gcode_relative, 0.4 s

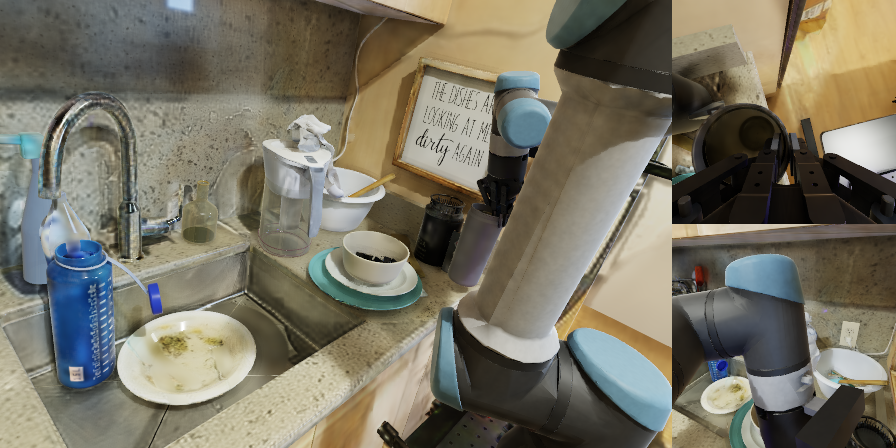R 288 -356 379, -13 -24 -96, -96 26 7, 8. Camera 36 528 666, 57 -72 -41, -72 -67 18

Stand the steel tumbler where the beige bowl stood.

G91 G1 X14.3 Y9.9 Z2.8 A-0.3 B-0.3 C2.4 S0.0
